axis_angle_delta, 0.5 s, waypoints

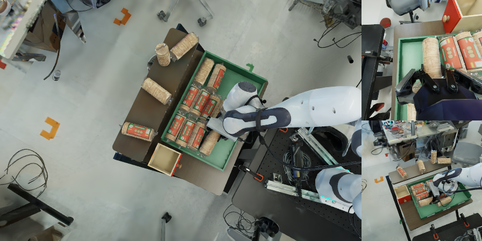R 559 95 46, -3 56 -83, 100 3 -1, 54. Camera 655 237 1225, 6 -11 -99, -85 -52 0

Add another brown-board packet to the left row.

position: -0.3 0.0 0.8; rotation: 0.06 -1.00 0.08 0.6; gripper: 6.9
